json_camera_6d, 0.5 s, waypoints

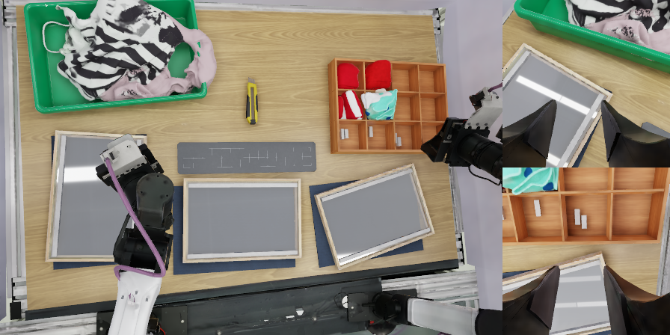R 434 -52 811, -17 -43 89, 98 -1 18, 48. L -257 -29 710, -52 -77 39, 86 -48 19, 47. Camera 864, 18 -7 -98
{"right": {"position": [0.434, -0.052, 0.811], "rotation": [0.074, -0.902, -0.425, 0.983, -0.006, 0.183], "gripper": 0.048}, "left": {"position": [-0.257, -0.029, 0.710], "rotation": [-0.042, -0.427, -0.904, 0.856, -0.481, 0.188], "gripper": 0.047}}

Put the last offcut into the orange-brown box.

{"right": {"position": [0.437, -0.055, 0.806], "rotation": [0.072, -0.895, -0.441, 0.983, -0.011, 0.183], "gripper": 0.048}, "left": {"position": [-0.257, -0.029, 0.710], "rotation": [-0.042, -0.425, -0.904, 0.857, -0.481, 0.187], "gripper": 0.048}}
